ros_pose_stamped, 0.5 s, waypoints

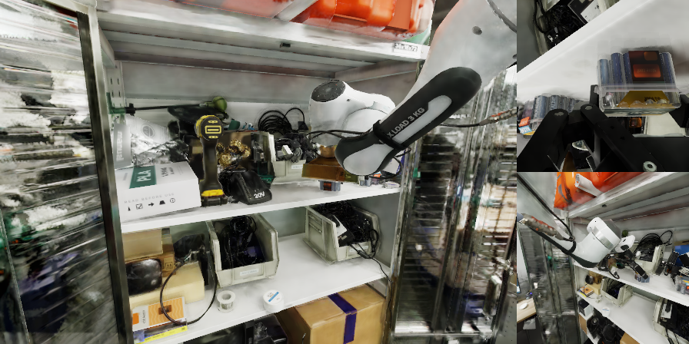R 730 -107 355, 47 -53 -71, 75 66 0, 64. Camera 158 451 541, 86 -46 -21, -47 -88 1
pose: {position: {x: 0.7297, y: -0.1071, z: 0.3551}, orientation: {x: 0.381, y: 0.843, z: -0.155, w: 0.347}}
gripper: {position: 0.0637}

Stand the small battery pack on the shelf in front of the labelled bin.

pose: {position: {x: 0.7343, y: -0.1010, z: 0.3505}, orientation: {x: 0.378, y: 0.838, z: -0.158, w: 0.361}}
gripper: {position: 0.0234}
